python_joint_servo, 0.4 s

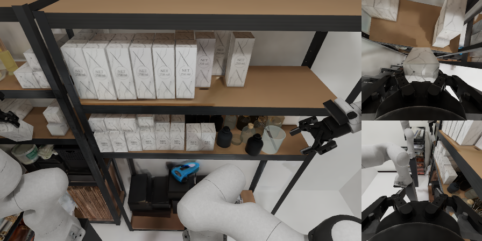R joints 41 -79 -70 -104 -21 56 -142, 180 -621 321, -1 77 -64, 100 0 -1, 85. L joints 23 -13 21 -139 -7 136 -5, 377 631 202, 23 0 -97, 14 -99 3, 75. Camera -326 -200 869, 75 1 -66, 1 -100 0
right.servo_j([0.717, -1.376, -1.221, -1.818, -0.367, 0.980, -2.470])
right.gripper.move(0.085)
left.servo_j([0.402, -0.222, 0.364, -2.418, -0.115, 2.374, -0.090])
left.gripper.move(0.075)

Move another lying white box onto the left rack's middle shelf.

left.servo_j([0.145, -0.233, 0.715, -2.448, -1.026, 2.619, 0.881])
left.gripper.move(0.055)
